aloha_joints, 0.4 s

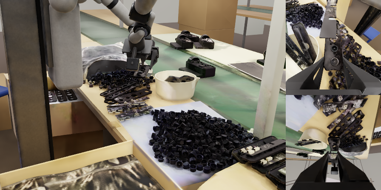R joints -74 57 -107 -131 -110 -18 -22, 266 -18 177, 34 47 -81, -80 60 1, 24. L joints -56 35 -86 -53 34 -47 -74, 361 127 111, -46 -63 -62, -82 57 3, 49. Camera -252 -1097 493, 42 84 -35, 90 -44 2
[-0.972, 0.616, -1.505, -0.917, 0.585, -0.816, -1.299, 0.54, -1.291, 0.993, -1.861, -2.285, -1.924, -0.315, -0.379, 0.27]

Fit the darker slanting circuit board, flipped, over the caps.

[-0.972, 0.616, -1.505, -0.917, 0.585, -0.816, -1.299, 0.34, -1.252, 0.861, -1.854, -2.189, -1.905, -0.292, -0.389, 0.14]
